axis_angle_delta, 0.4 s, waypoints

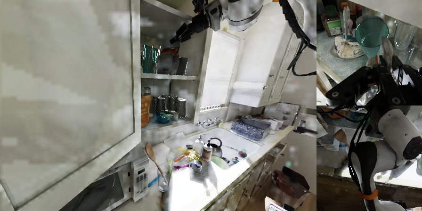R 654 17 831, 83 29 -47, 34 -94 1, 18. Camera 299 496 648, 65 -71 -27, -73 -69 5

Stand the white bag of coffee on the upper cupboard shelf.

position: 0.0 0.0 0.2; rotation: -0.06 -0.92 0.39 0.2; gripper: 0.6
